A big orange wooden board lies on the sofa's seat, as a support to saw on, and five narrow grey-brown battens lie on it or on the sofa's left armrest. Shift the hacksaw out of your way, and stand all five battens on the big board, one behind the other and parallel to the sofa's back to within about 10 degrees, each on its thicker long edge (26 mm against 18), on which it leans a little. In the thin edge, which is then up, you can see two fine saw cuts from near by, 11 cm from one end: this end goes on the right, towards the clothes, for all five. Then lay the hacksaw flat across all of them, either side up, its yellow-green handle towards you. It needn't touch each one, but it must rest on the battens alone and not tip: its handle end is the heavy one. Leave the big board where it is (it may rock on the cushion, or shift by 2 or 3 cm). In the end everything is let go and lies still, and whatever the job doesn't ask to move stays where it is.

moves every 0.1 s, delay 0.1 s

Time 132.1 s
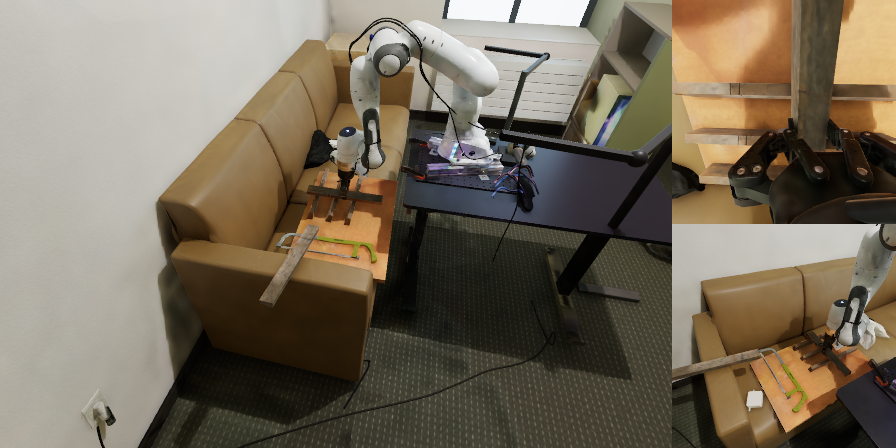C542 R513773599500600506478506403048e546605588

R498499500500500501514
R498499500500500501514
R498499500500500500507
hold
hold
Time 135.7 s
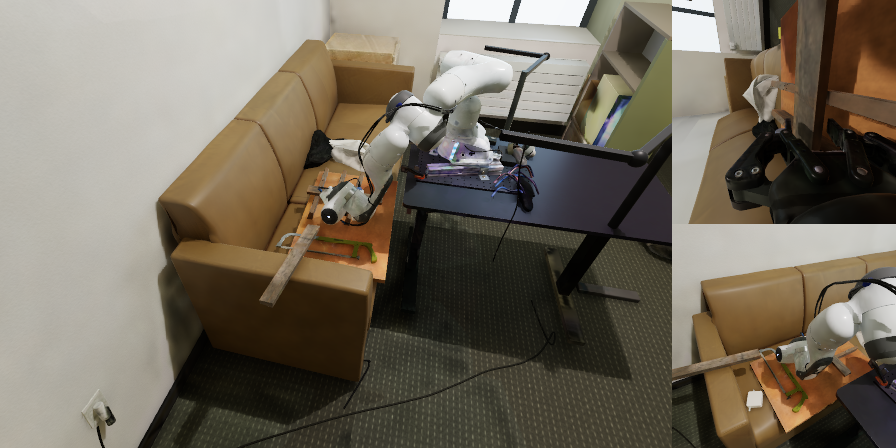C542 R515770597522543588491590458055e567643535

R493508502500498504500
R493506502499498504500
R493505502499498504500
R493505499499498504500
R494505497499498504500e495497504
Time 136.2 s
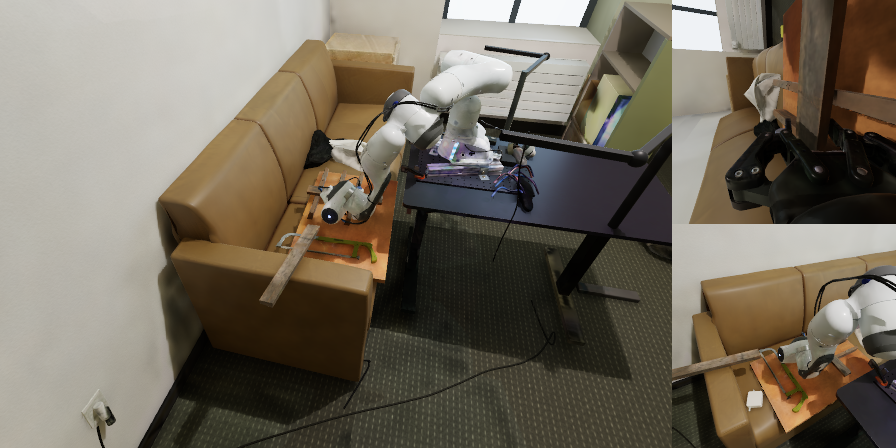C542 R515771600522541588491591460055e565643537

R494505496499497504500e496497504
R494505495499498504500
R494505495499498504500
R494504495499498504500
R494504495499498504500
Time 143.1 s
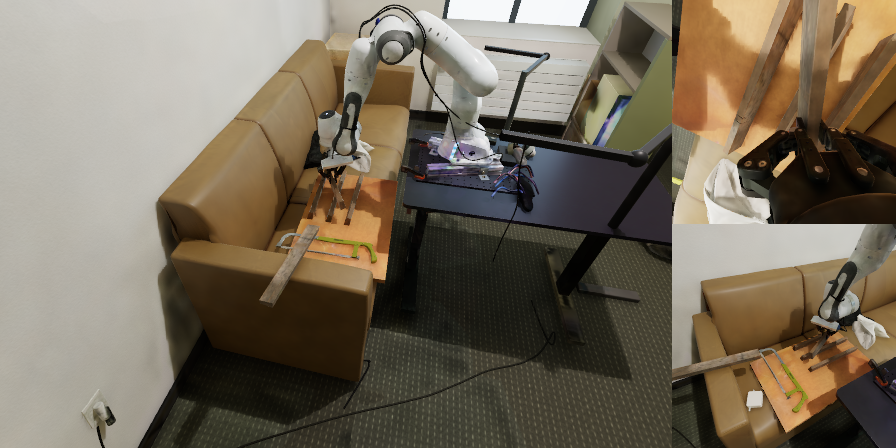C542 R498759608504600503402504478023e548596591

R488494512498523519490
R488494513499523519490
R489498515501522518490
R490502515502522518490
R492513515503519515490
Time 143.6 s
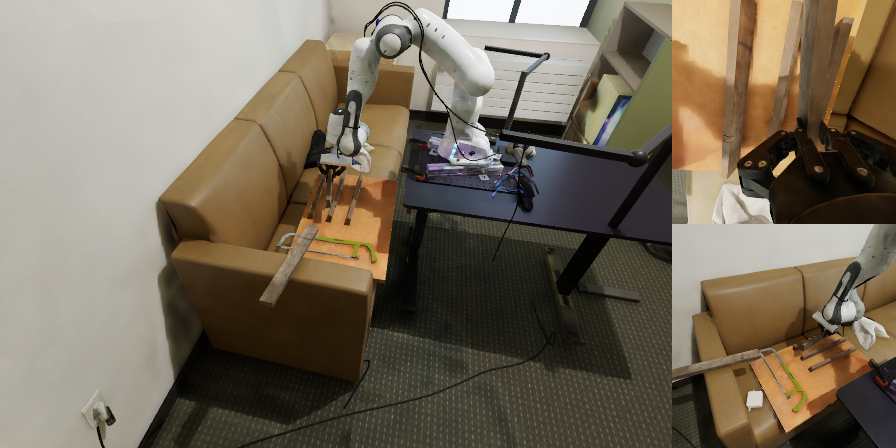C542 R494758608483599501401483504023e549597599

R494523514503516513490
R496533514503511509490
R495537515503508507490
R493535516503506505490
R491531516503505505490
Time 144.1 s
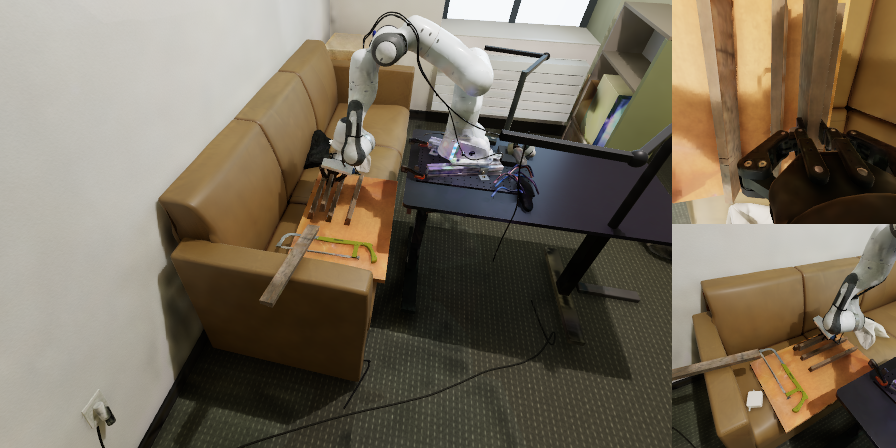C542 R494765608475597504405475516023e547605601

R491526515503504505490
R491521515503504505490
R493518514503504505490
R494513514503503505490
R494512514503503504490
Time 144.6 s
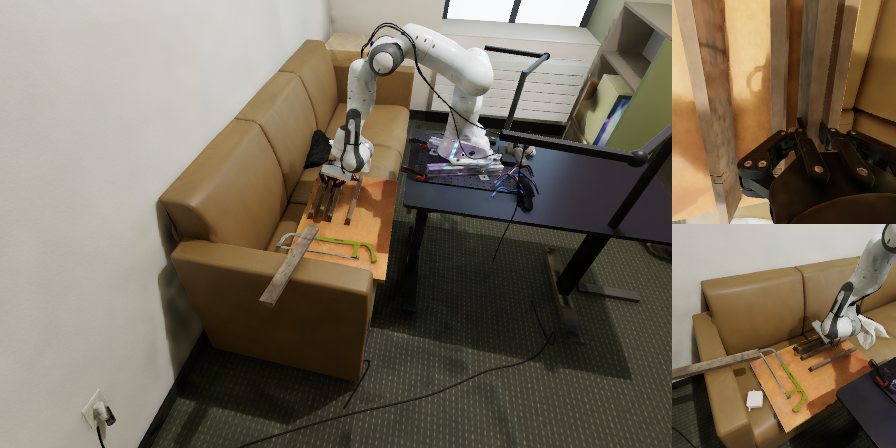C542 R493773609474597504405474517023e546613602

R495512514503503504490
R495512514503503504490
R496512513503503504490
R497512513503503504490
R497509513503503504490
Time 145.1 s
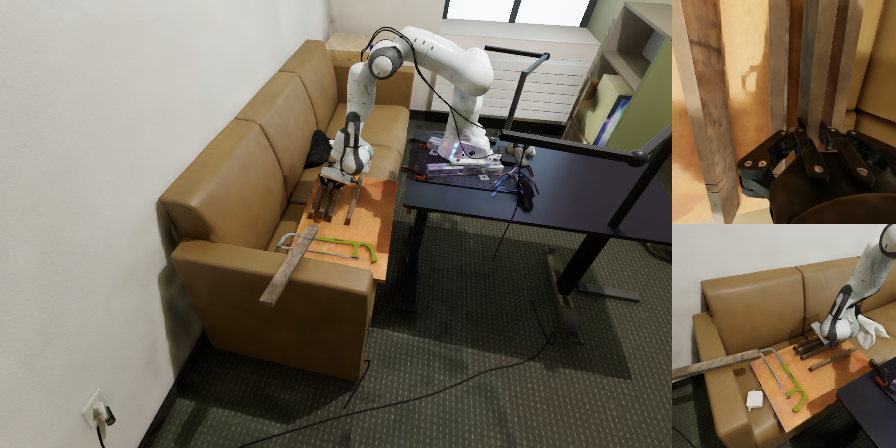C542 R492776609474596504405474518023e545616602

R497508514503503504490
R498506514503502504490
R498505514503502504490
R498505514503502503490
R498505514503502503490
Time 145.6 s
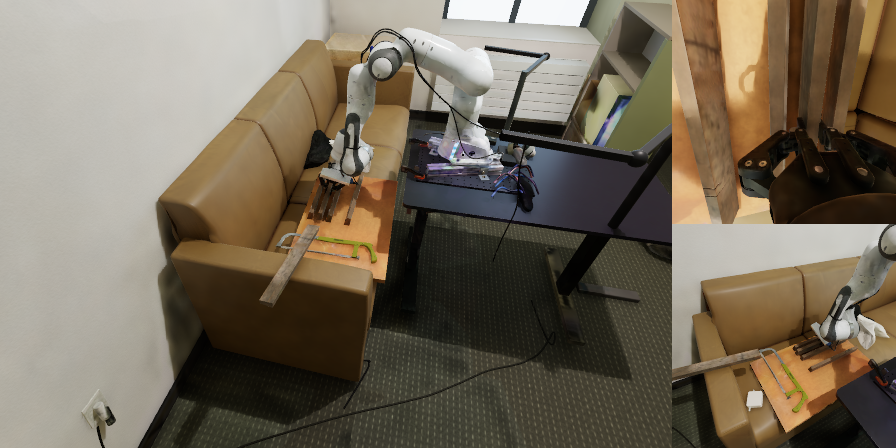C542 R492777609474596504405473518022e545618602

R498504512503502503490
R499503509503502502490
R500502506
R500500503
hold
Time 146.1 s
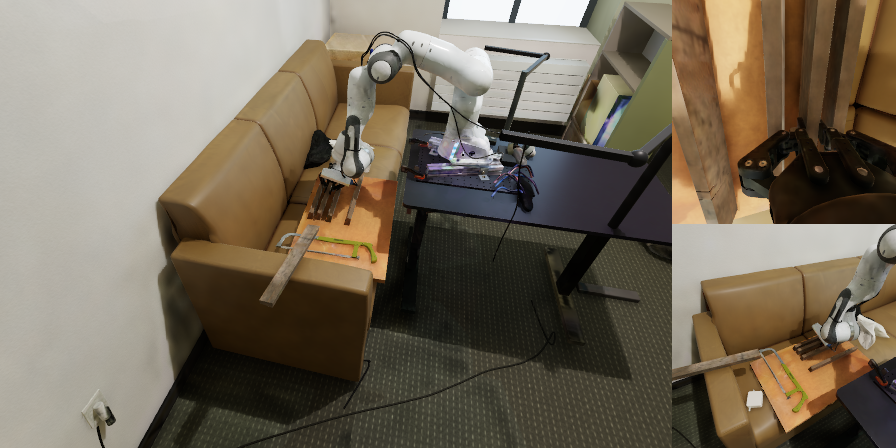C542 R492778612471595507407470520022e545620603

hold
hold
hold
hold
hold
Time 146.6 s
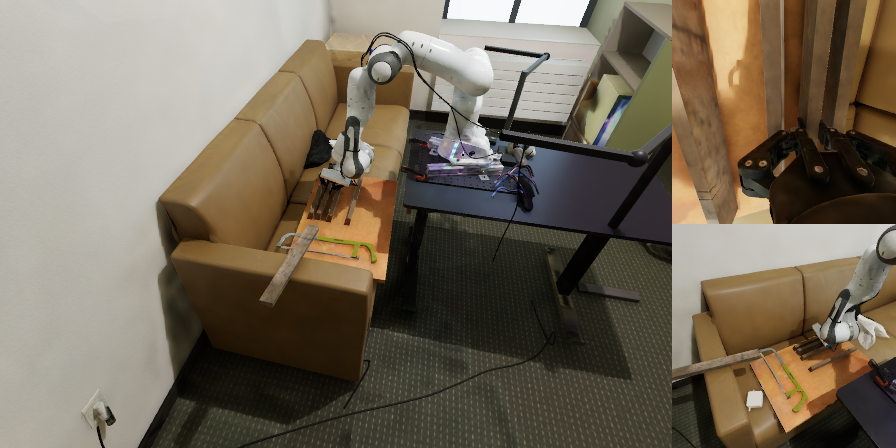C542 R492779612471595508407470520022e545620602

hold
hold
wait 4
R500498500499500500514
R501498499499500500512
R501497499499500500512
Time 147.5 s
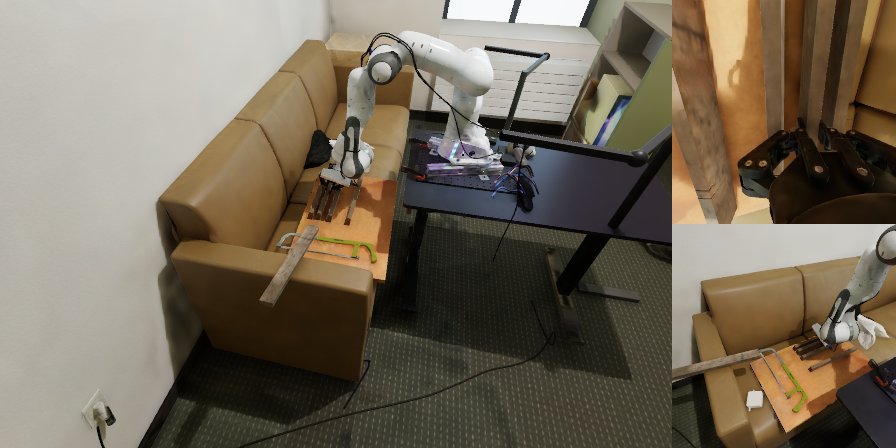C542 R491778612471595508407470519022e545620601

R503496499499500500505
R508491498
R512485497
R513477496
R514471495
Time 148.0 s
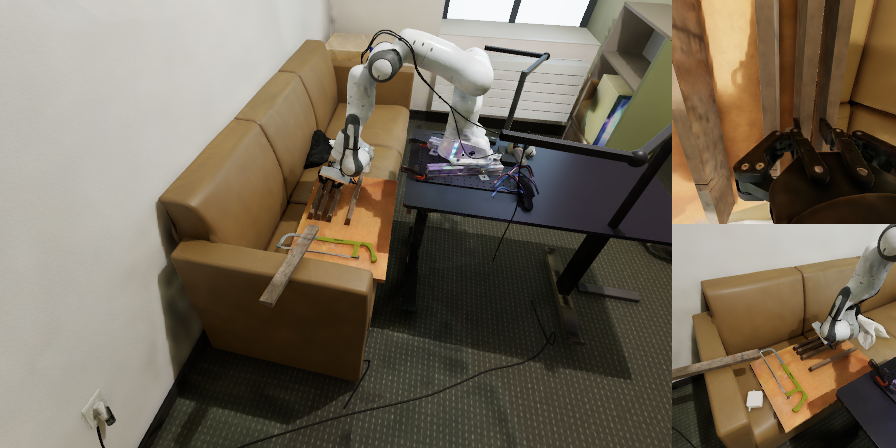C542 R491775613470595508407469519034e545617601

R513463486498500499500
R513458477497500498500
R509455461495500497505
R506455448494501496505
R505462443493501495509
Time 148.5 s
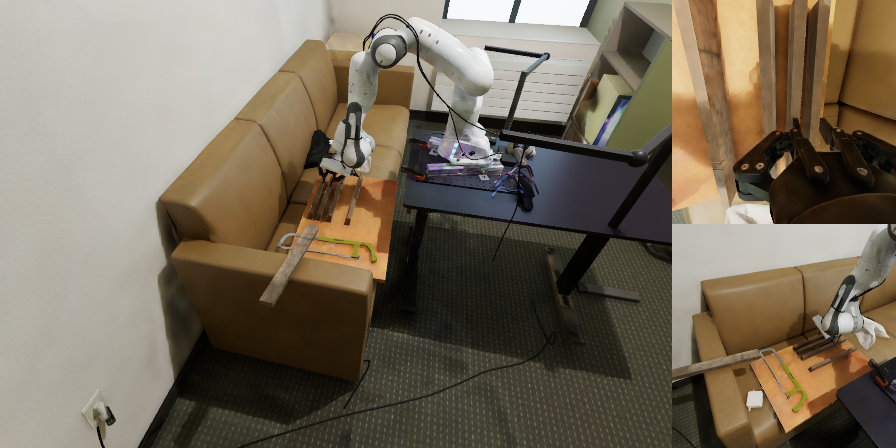C542 R491762608470595507407469519037e547605599

R504468444493502495500
R504474448493502495500
R506485465495502495500
R505486467495503495500
R504486466495503495500
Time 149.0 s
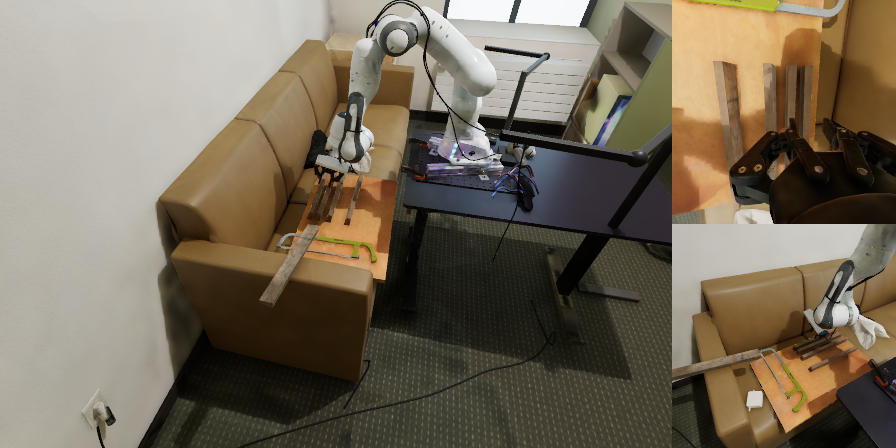C542 R488750589473596500406474520044e550592589

R501483461495503496500
R502486468496503496500
R502485466496503496509
R502484466496503496509
R500482463495503496507
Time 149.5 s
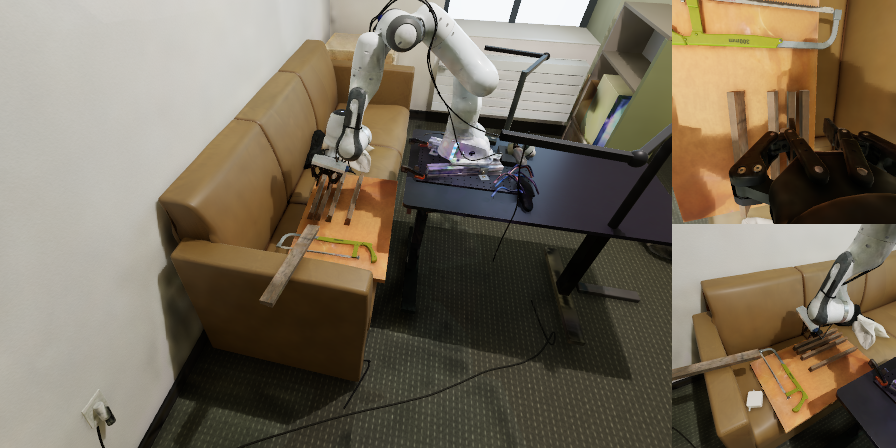C542 R486743576475597495405477522049e553586583

R501487472496503496500
R500486470496503496500
R499485468496503496500
R497483463496503496500
R497487470497503497500
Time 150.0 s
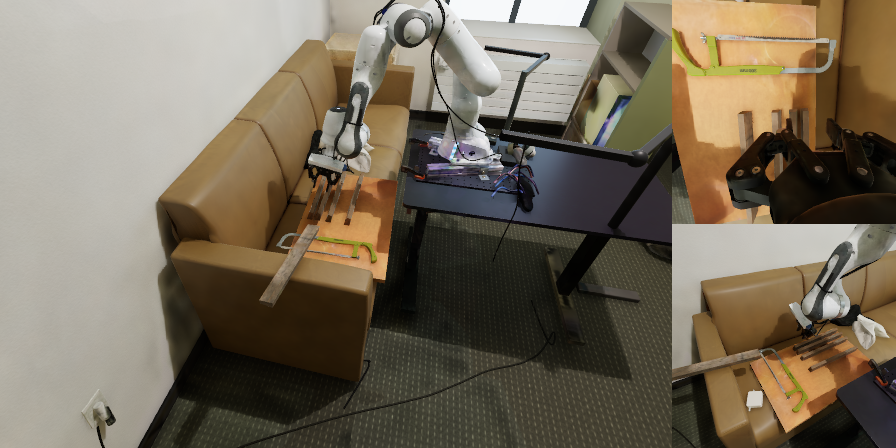C542 R485737564478597490405481524053e556581577

R495486468496503497508
R495486467496503496508
R493484463495503496506e510494480
R494488471496503496500
R493487468496503497505
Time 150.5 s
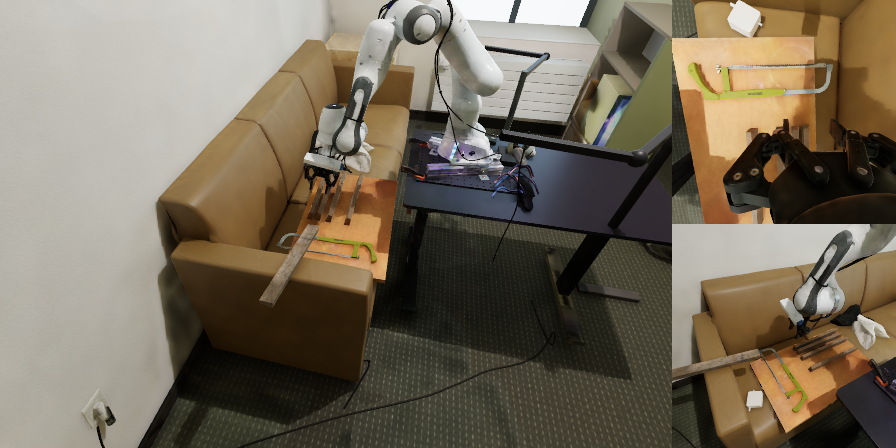C542 R483730552480597485405484525061e559577572

R493487466496502497505
R492485463496503496500
R494489472497503496500
R493488470497503496500
R493488467496503496500
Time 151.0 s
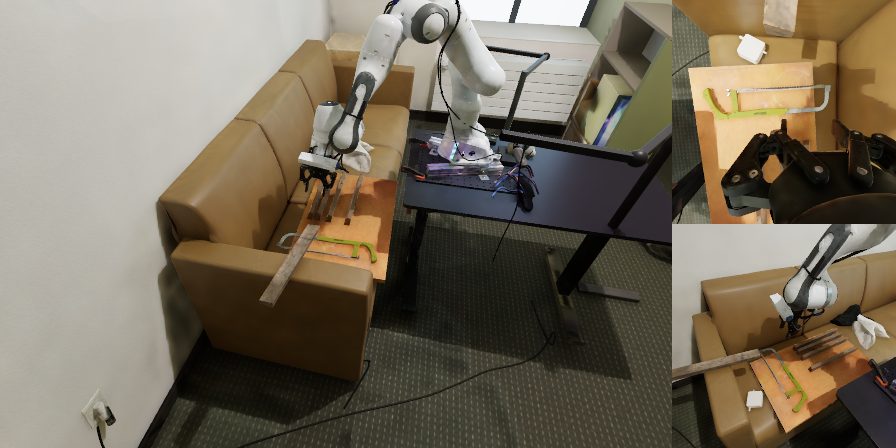C542 R480723538482596480404488527066e563575567

R492486462496503496500
R493491471497503497500
R492492469497503497506
R492494466496504496506
R491494461496504496505
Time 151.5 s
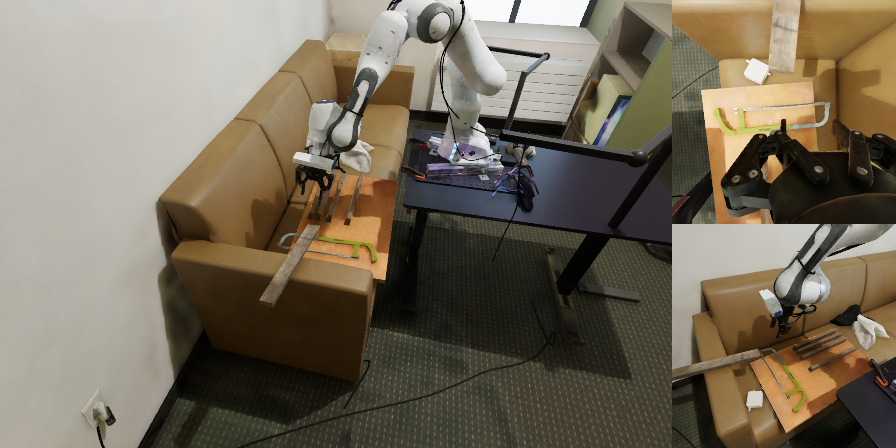C542 R478716525483595475405491528070e565573563

R492497470497503497500
R491501467497503497500
R490504464497503496500
R488506457496504496500
R489509466497503497500
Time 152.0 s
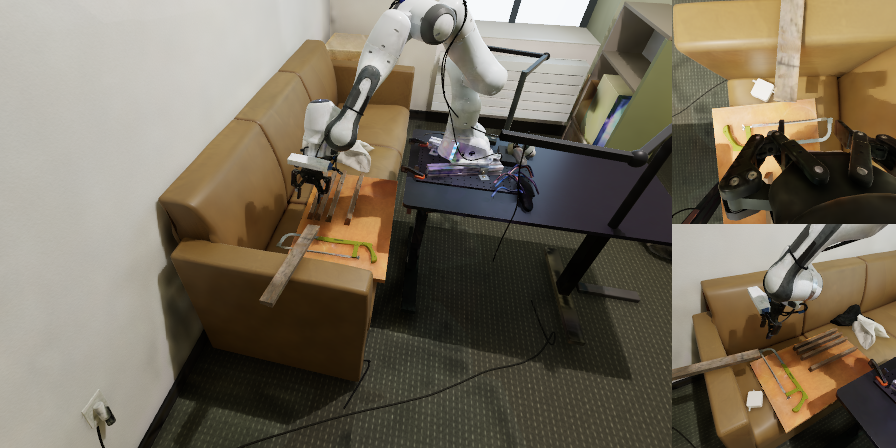C542 R476711512485594470405495530072e566574560

R488511464497503497500
R488513461496504496500
R486512455496504496500
R487512463496504497500
R487512461496504497500
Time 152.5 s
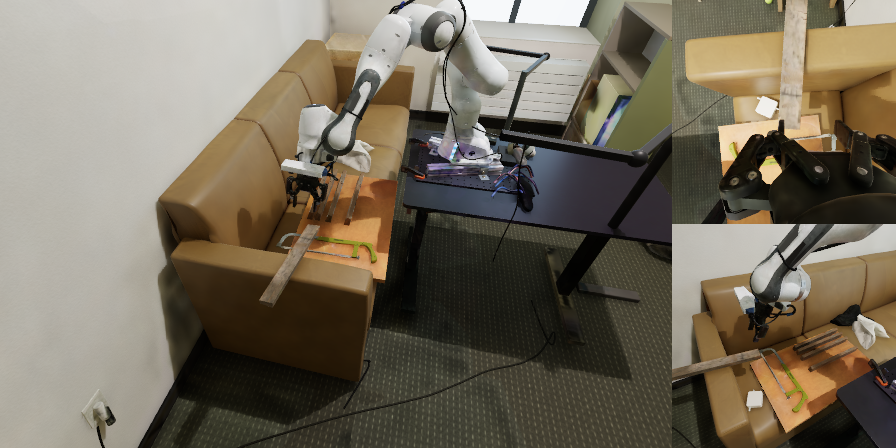C542 R473709498486593466405498532072e565578556

R487512458496504496500
R486511453495504496500
R488512462496503497500
R488513461496503497500
R487513459496504496500
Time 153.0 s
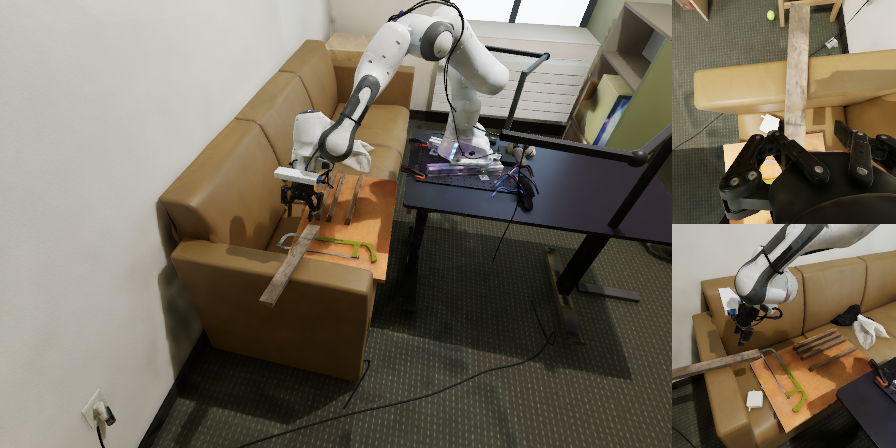C542 R470708483487591461406501533072e564583552

R486512453495504496500
R487513462496504496500
R487518461496504497500
R487521462496504497500
R488523465497504497500
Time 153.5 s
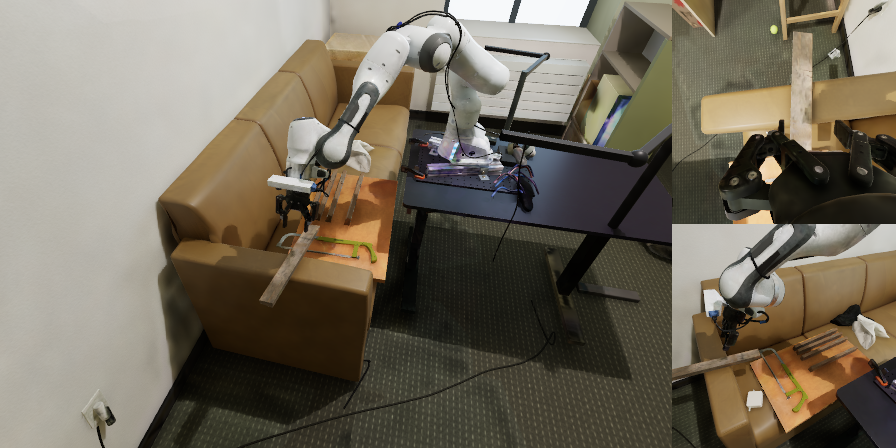C542 R467707470488589456406504534072e562590548

R489528471497503497500
R490532478498503497500
R491533484499503497500
R492532488499503497500
R494529492499503498500
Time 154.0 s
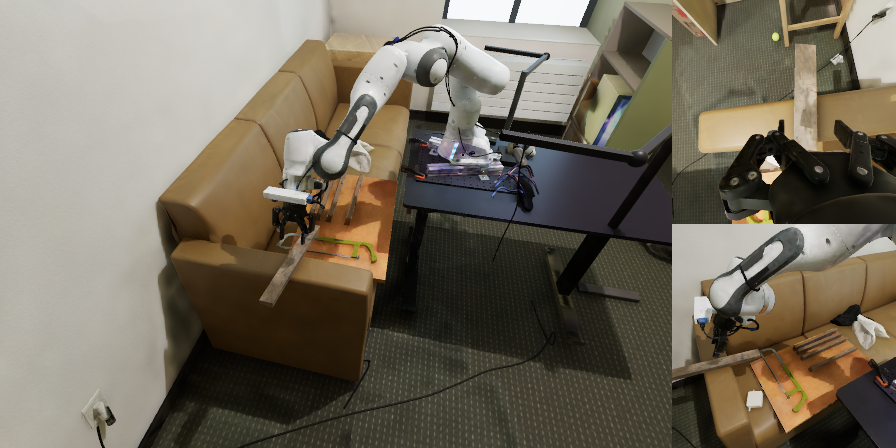C542 R465712461489588454407507535072e561599544

R495526495500503498500
R496524497500503498500
R496523497
R497524498
R498523498
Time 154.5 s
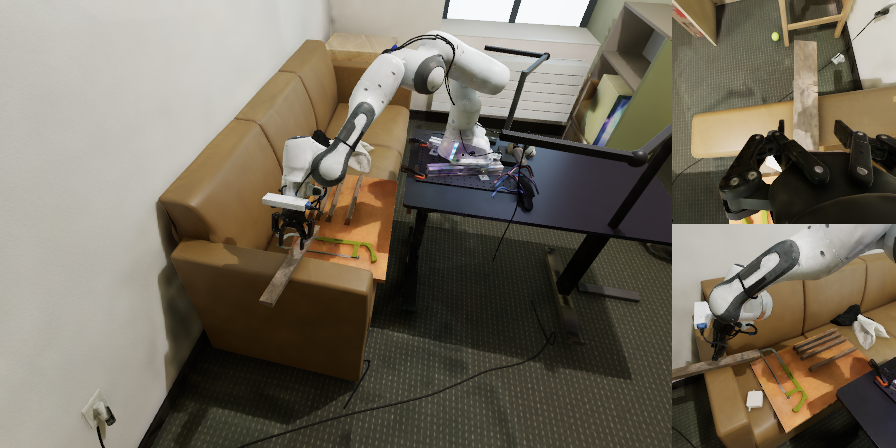C542 R465716460489588453407507536072e560604543

R498520498
R498517498
R497515498
R498514499
R498514499
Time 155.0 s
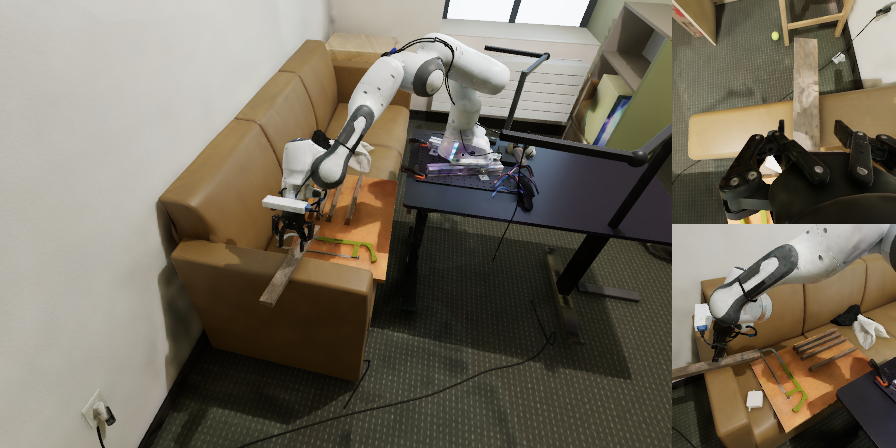C542 R464718459489588453407507536072e559606543

R499514500
R498510500
R498505500
R498500500
R499498500
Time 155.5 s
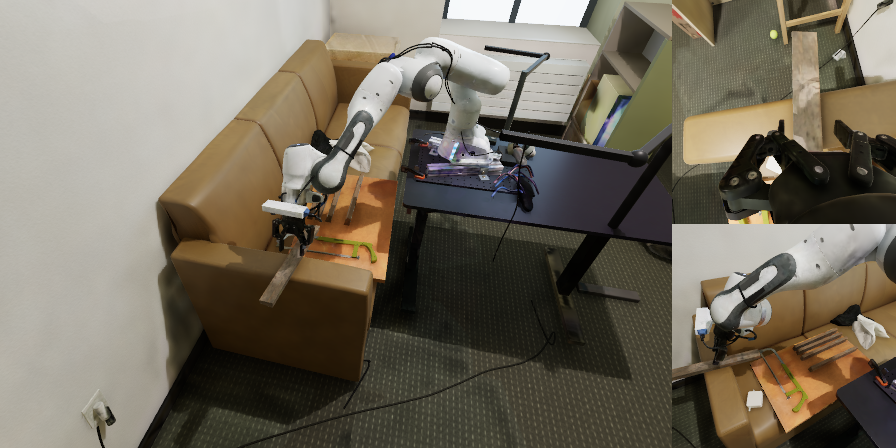C542 R464723459489588454408509538072e559610543

R500497501
R501498501
R501499502
R501499502
R501499502
R501499502
R502499501
R502499501
R502499501
R502499501
R502500501
R502499501
R502500502
R502500502
R501499502
R501499501
hold
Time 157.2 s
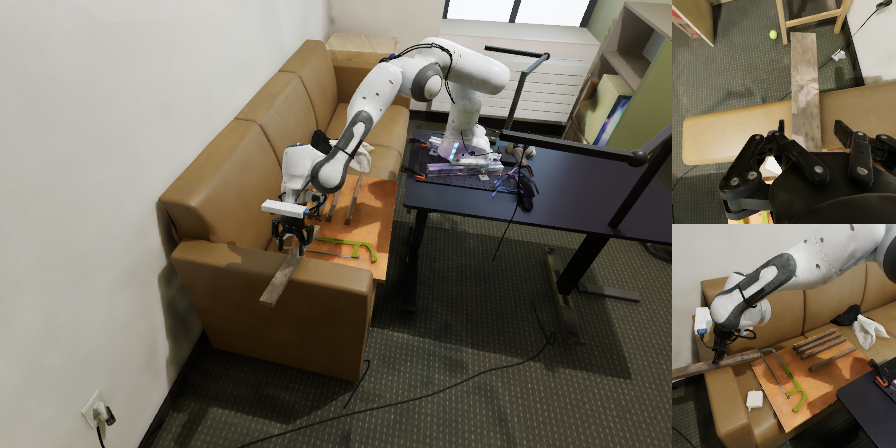C542 R464722459489588454408509538072e559610543

hold
hold
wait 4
R499509500
R499516500500499500500
R499521500
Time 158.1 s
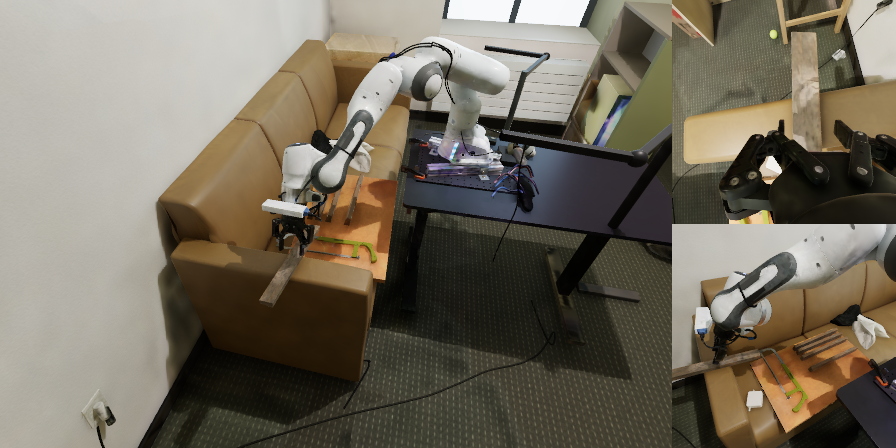C542 R464722459489588454408509538072e559610543

R498520499
R496519498
R494517496
R492515495
R492515494498499503500
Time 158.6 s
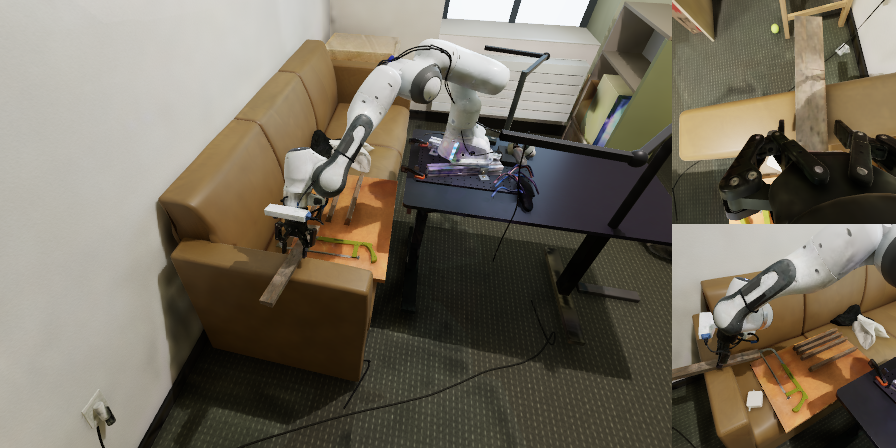C542 R466728461491589455408510538072e558612543

R491515494498499503500
R491515494498500503500
R490512494499500503500
R489511494499501503500
R489509494498501503500
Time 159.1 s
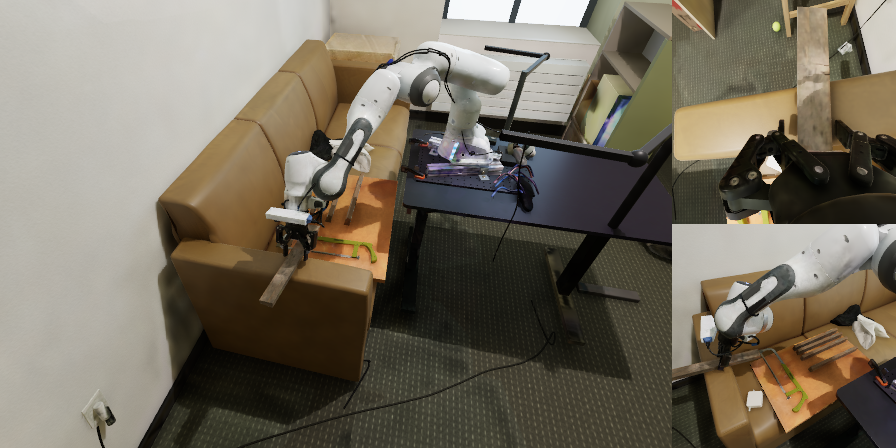C542 R467731461492589455407510537072e558614543

R490508494498501503500
R490507494498501503500
R490507494499501503500
R490506494499501503500
R490506494499501503463
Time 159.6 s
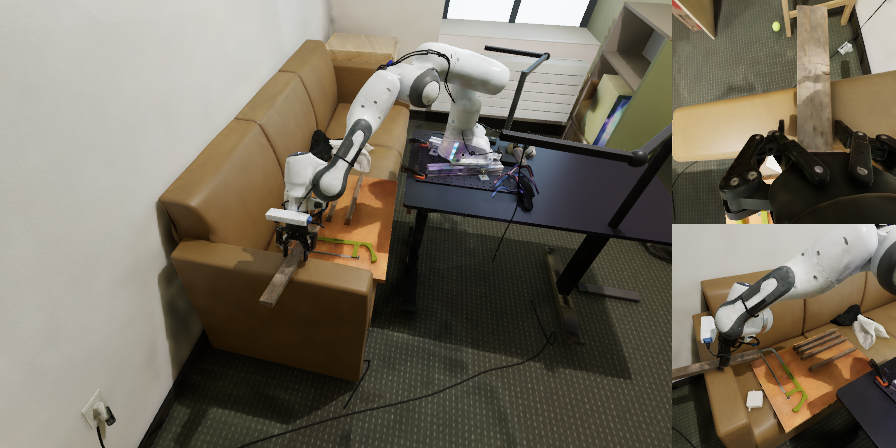C542 R467731461492589455407510536072e558615543

R491505495499501503463
R492503495499500503466
R495501495499500502476
R497498496499500501485
R500496498500500501486e501497499
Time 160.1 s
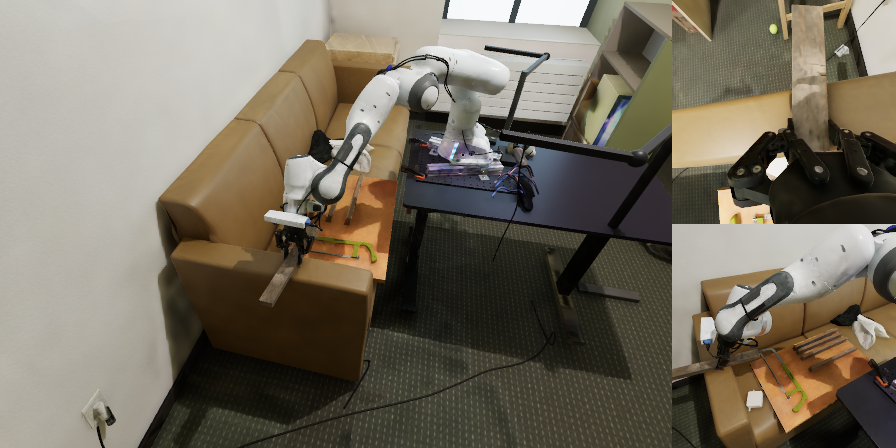C542 R465733460490588454408509537049e558619543

R500496498500500501486
R500496498500500501486
R500496498
R500496498
R501496499
R501496499
R501496499
R501496500
R501497500
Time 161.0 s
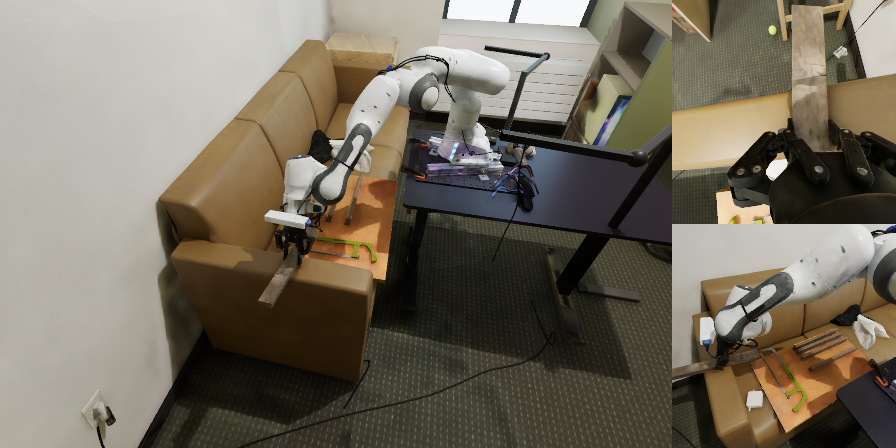C542 R464733459489588454408508537049e558619542

R501497501
R501497502
R501497502
R501497502
R501497502
R501497502
R501497502
R501498502
R501499502
R501500502
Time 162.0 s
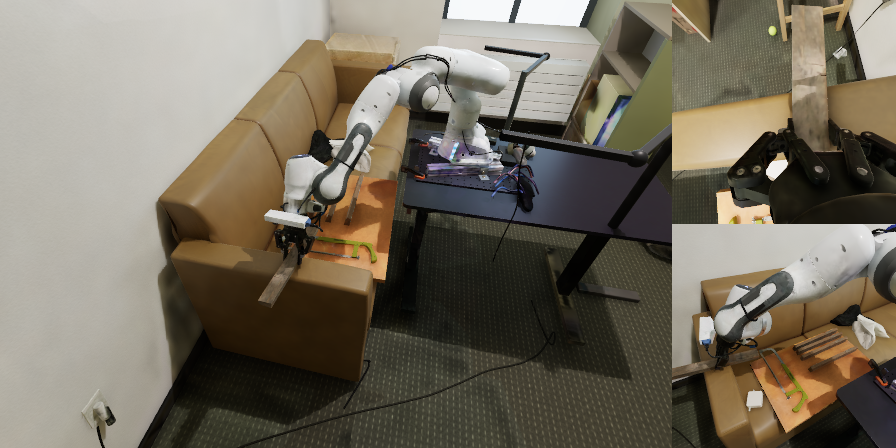C542 R464732459489588454408508537049e558618542

hold
hold
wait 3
R500493499
R500487499
R501479500500499499490
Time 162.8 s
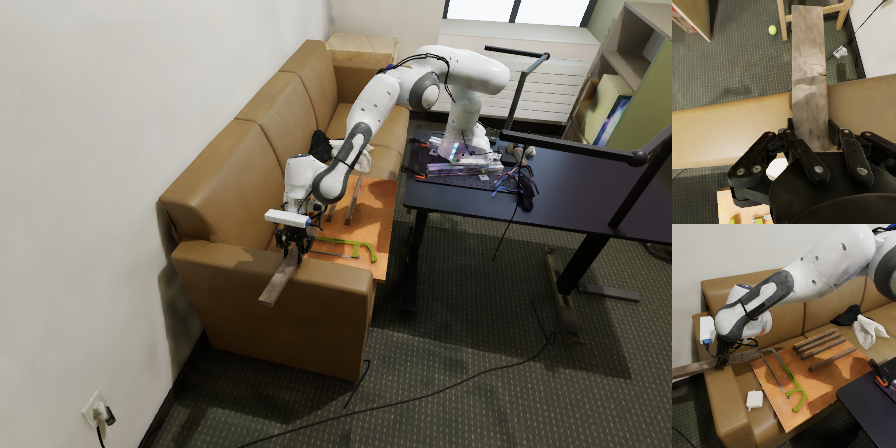C542 R464732460489588454408508537050e558617543

R502474502
R507472514500495499490
R512472525500491498490
R518480538501487497490
R521486545500485497490
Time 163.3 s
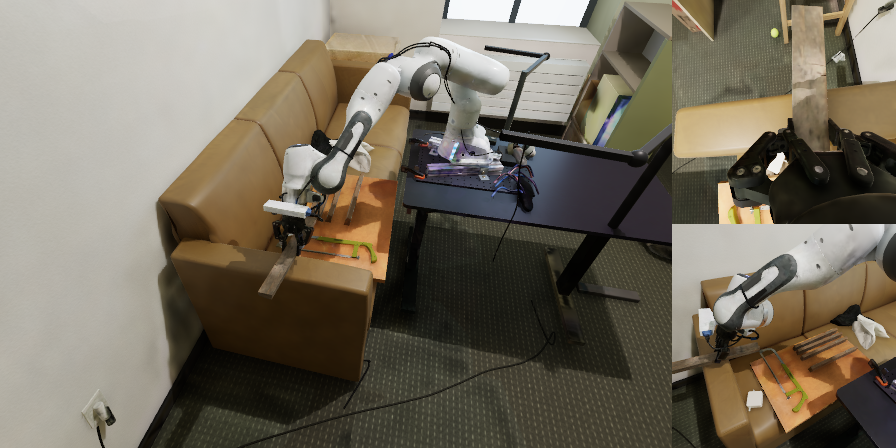C542 R464723462489588453406506532050e558609545

R523492546500485497490
R525496546500484497490
R526498545500484497490
R526498545500483498490
R520497533500488498490
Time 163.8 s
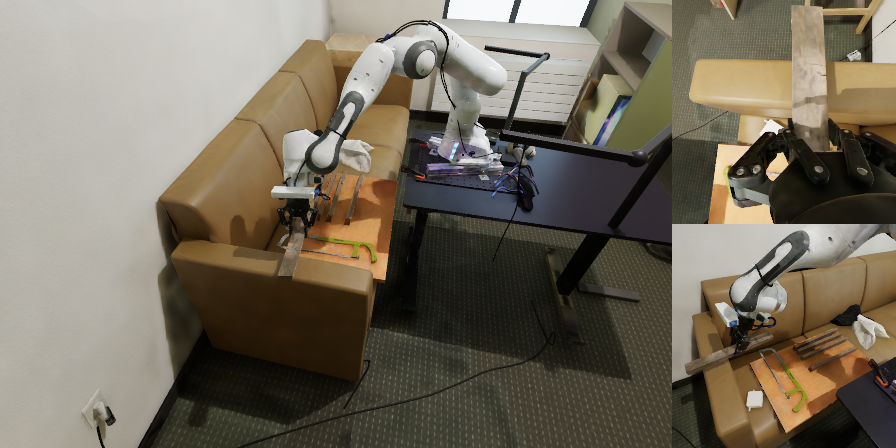C542 R470722480500588453401507514050e555598555

R519497533500488498490
R519497535500486498490
R520498540500484498490
R515498533500488498490
R514498535500488499490
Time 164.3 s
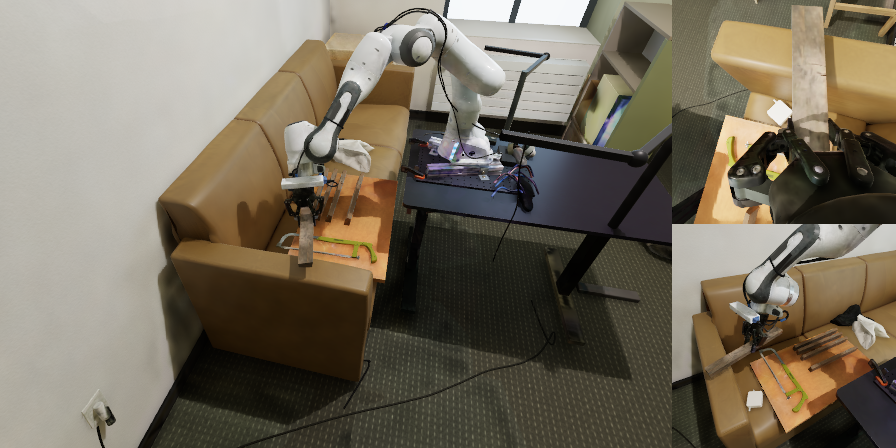C542 R477722494508588454400507496050e554591563

R515498536500486499490
R517499540500484499490
R513498532500488498490
R513500534500488498490
R514503535500487499490
